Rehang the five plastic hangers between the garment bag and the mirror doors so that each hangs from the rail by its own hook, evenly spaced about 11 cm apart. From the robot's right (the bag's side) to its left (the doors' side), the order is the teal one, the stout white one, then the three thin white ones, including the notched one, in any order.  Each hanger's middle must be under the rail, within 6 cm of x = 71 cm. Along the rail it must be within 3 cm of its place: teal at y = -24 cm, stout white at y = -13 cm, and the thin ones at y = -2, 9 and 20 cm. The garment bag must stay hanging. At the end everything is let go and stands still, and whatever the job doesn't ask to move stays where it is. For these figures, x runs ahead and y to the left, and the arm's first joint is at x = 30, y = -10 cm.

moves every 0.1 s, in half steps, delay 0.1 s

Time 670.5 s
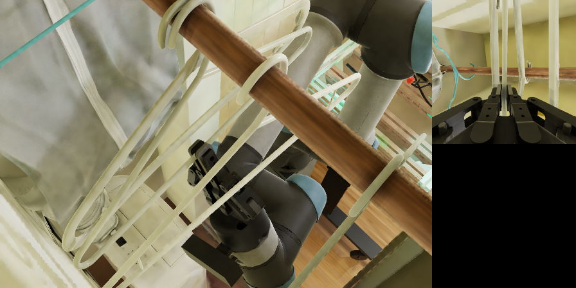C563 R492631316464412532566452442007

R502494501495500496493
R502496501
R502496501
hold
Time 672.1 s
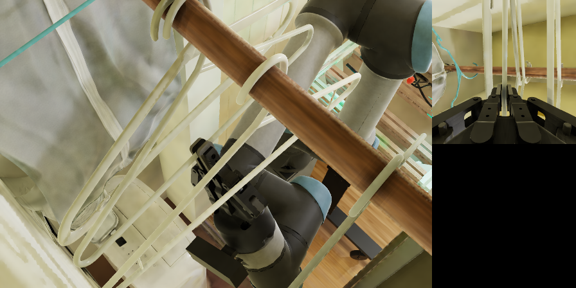C563 R493630316462414534564449443007

hold
hold
hold
hold
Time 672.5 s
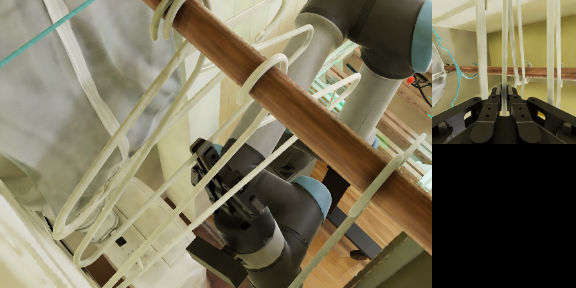C563 R493630316462414534564449443007

hold
hold
hold
hold
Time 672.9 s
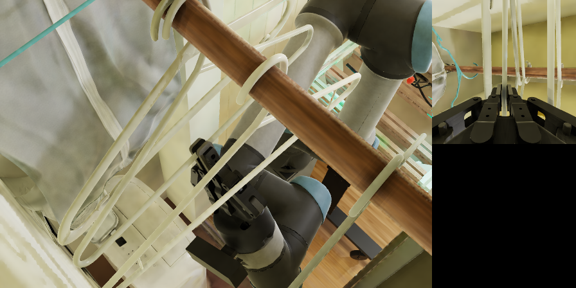C563 R493630316462414534564449443007

hold
hold
hold
hold
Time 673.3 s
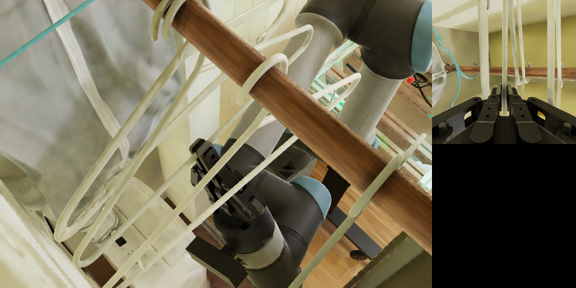C563 R493631316462414534564449443007

hold
hold
hold
R484498513
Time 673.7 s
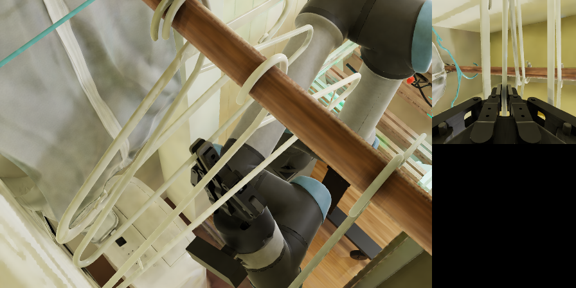C563 R493631316462414534564449443007

R443496546502506501493
R394494594503512503493
R358494639505516504493
R349496663506518505493
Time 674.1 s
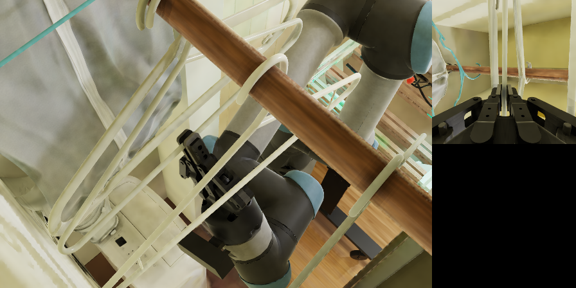C563 R487630321463414535563449442007

R373498650505514504493
R413500609503510503493
R449500569502506501493
R473500538
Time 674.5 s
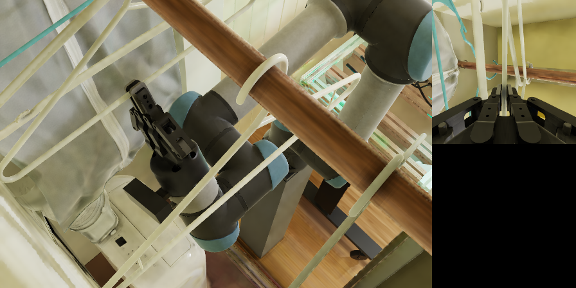C563 R471630338466413535560451437007

R487500518
R495500506
hold
hold
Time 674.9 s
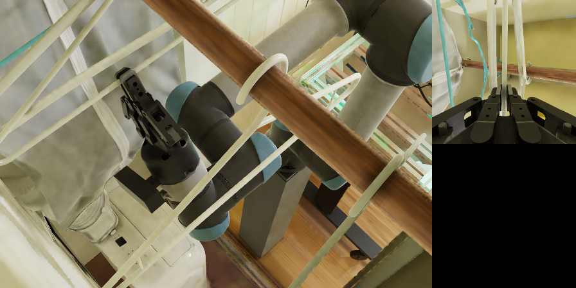C563 R468630342467413535560451436007

hold
hold
hold
hold
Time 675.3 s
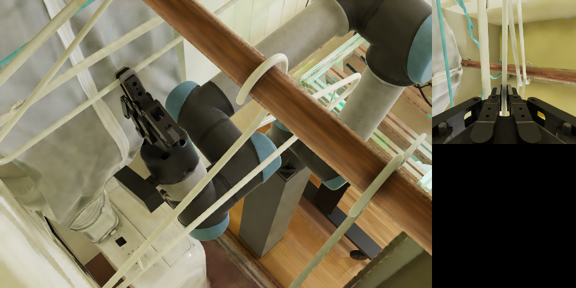C563 R468630342467412535560452436007

hold
hold
hold
R528502464505500504493
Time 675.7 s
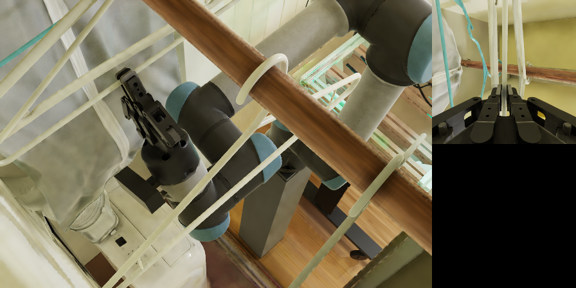C563 R468630341467412535560452436007

R588506402511500509493
R623508373512500513493
R612508390511500512493
R582506422506500508493
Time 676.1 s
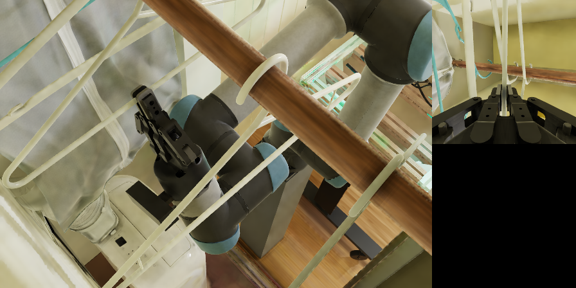C563 R476630333469410532561455435007

R549504458505500504493
R524504478
R511502491
R504502495
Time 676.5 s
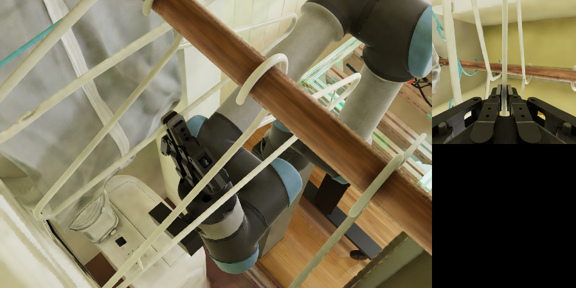C563 R484631325472409530562458434007

hold
hold
hold
hold
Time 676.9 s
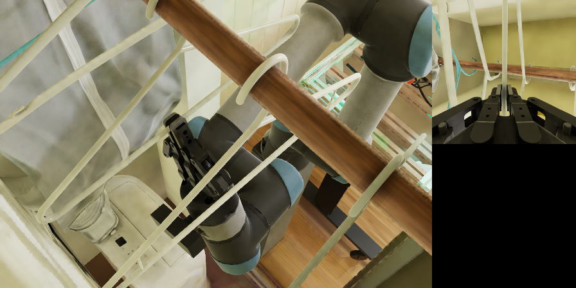C563 R484631325472409530562459434007

hold
hold
hold
hold
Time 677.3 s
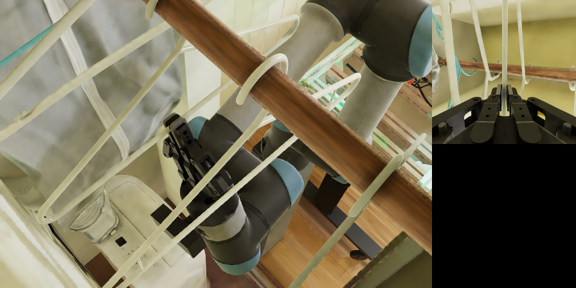C563 R484631325472409530562459434007

hold
hold
hold
hold
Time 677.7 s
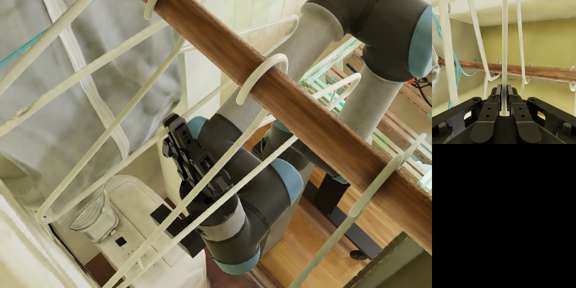C563 R484631325472409530562459434007

hold
hold
hold
hold
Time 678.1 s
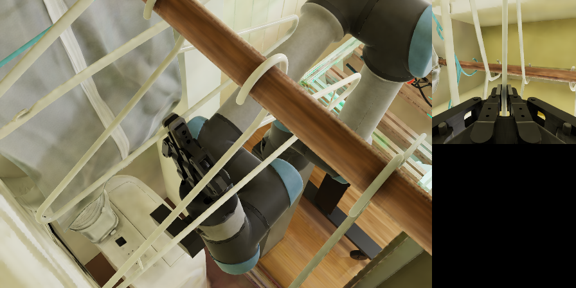C563 R484631325472409530562459434007

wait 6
R500502500
R500504500
R500506500500500500514
R500508500500500500510
R500508500500500500510
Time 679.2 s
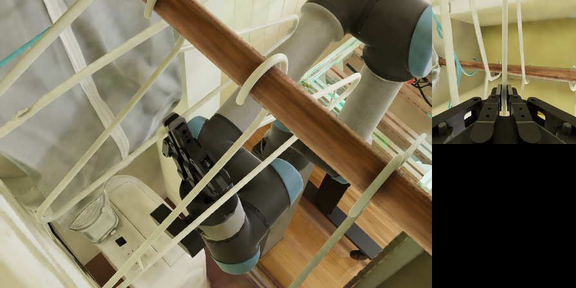C563 R484631325472409530562459434007

R500510500500500500510
R503518497
R504526493
R504524493
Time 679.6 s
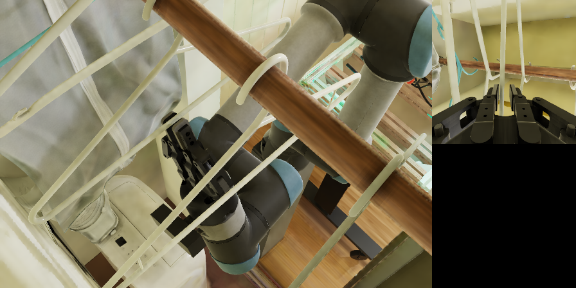C563 R484632325472409530562459434017

R505528491
R503530490
R503530490
R502532491
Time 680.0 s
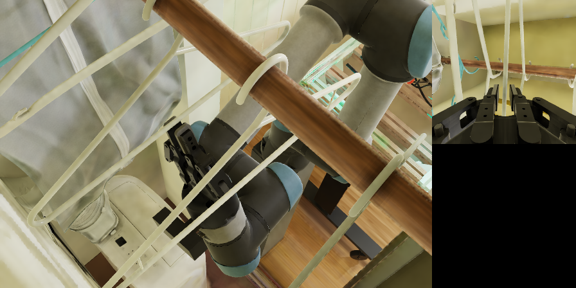C563 R485634325472409530562459434017

R501530493
R501530493
R501528493
R500526494500500500540
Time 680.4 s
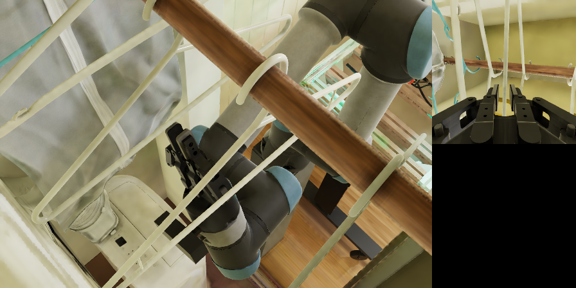C563 R485638325472409530562459434017

R500524494500500500540
R500522494501500498540
R500520494501500498540
R500520494501500498540
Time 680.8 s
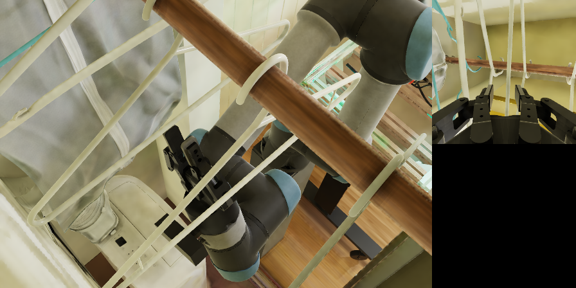C563 R485640325472409531562459434047

R500518494501500498538
R501516496500500500528
R501516496500498500528
R501514496500498500514
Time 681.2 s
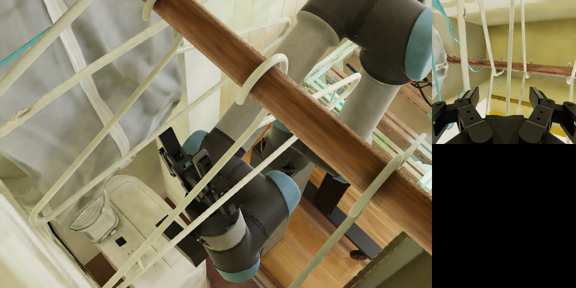C563 R485641324472409531562459433077

R500514494
R500514494
R500514494
R500514494
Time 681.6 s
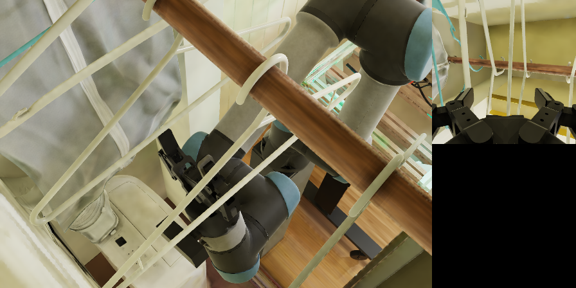C563 R485642324472409531562459434085

R500514494
R500514494
R500514494
R500514494
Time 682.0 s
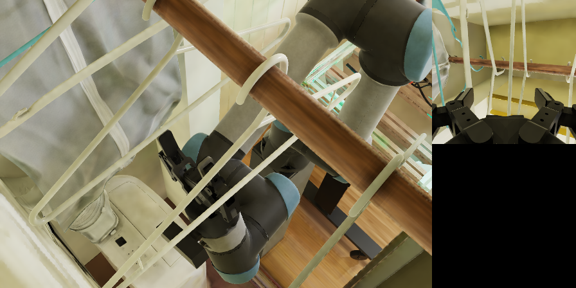C563 R485643324472409531562459434085

R500514494
R500512494
R500510494
R500508494
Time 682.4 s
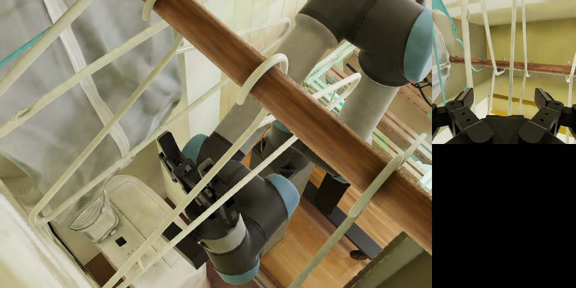C563 R485644324472409531562459434085

R501506496
R500506497
R500504497
hold
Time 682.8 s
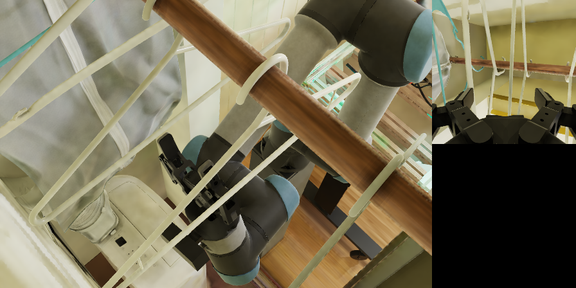C563 R485645324472409531563459434085

hold
hold
hold
hold
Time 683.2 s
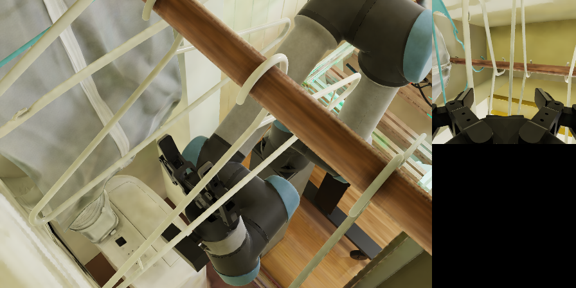C563 R485645324472409530563459434085

hold
hold
hold
hold
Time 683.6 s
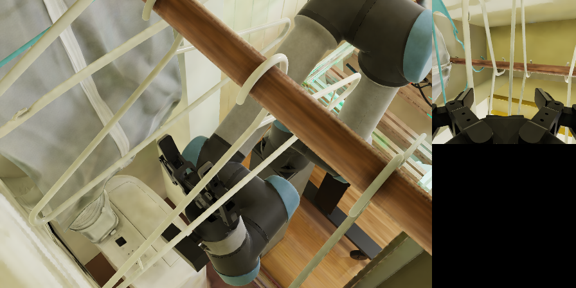C563 R485645324472409530563459434085

hold
hold
hold
hold
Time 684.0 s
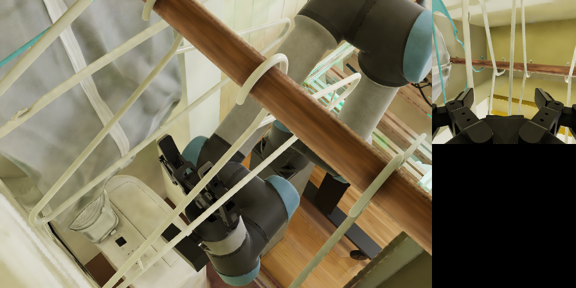C563 R485645324472409530563459434085

done
